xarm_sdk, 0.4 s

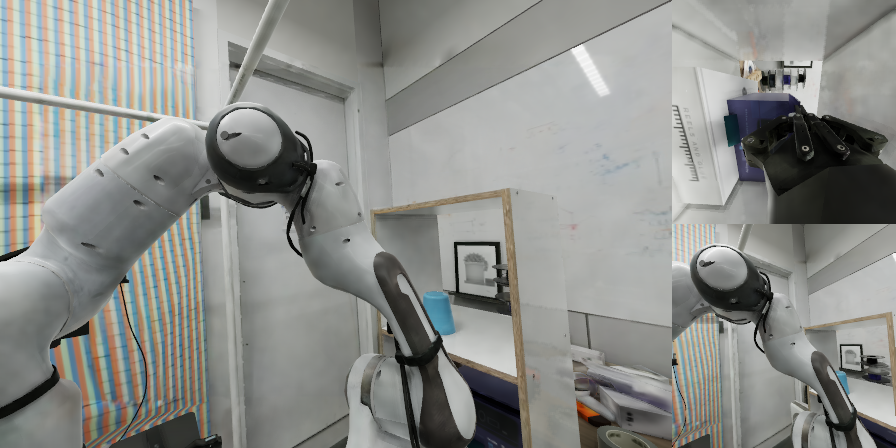R 677 -114 -108, 97 23 -8, 8 2 100, 4. Camera 153 -453 247, 56 83 4, 83 -56 -7
arm.set_servo_cartesian([677.2, -113.8, -108.0, 94.6, -0.2, 103.4])
arm.set_gripper_position(42)

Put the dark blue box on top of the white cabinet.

arm.set_servo_cartesian([679.0, -111.1, -109.0, 95.0, -1.0, 103.4])
arm.set_gripper_position(3)
